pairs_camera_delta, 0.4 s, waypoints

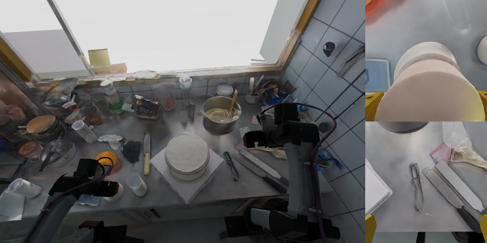R 328 82 659, -1 22 98, 100 -5 2, 93. L -363 318 732, 6 42 90, 100 3 -8, 78. Camera 880, -3 -65 -76

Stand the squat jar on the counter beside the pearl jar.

R: position x=+0 y=+0 z=+0 | L: position x=+1 y=+8 z=+22 rotation rx=-0.3 ry=-1.3 rz=-0.9 grip=-40
